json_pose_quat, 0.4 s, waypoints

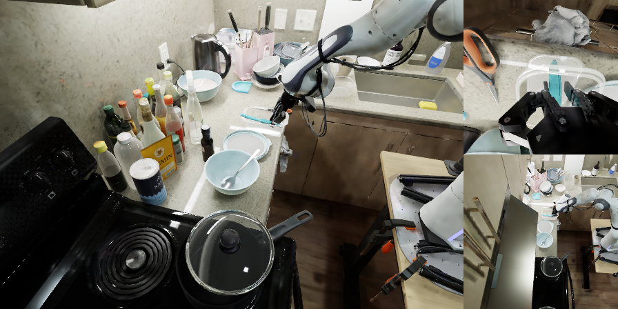R 600 -311 34, 38 4 -92, -16 99 -2, 36. Camera 511 591 686, 21 -69 -69, -96 -29 0
{"arm": {"position": [0.600, -0.311, 0.034], "rotation": [0.196, -0.083, 0.977, 0.006], "gripper": 0.036}}

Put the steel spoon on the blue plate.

{"arm": {"position": [0.591, -0.309, 0.088], "rotation": [0.189, -0.094, 0.977, -0.001], "gripper": 0.035}}
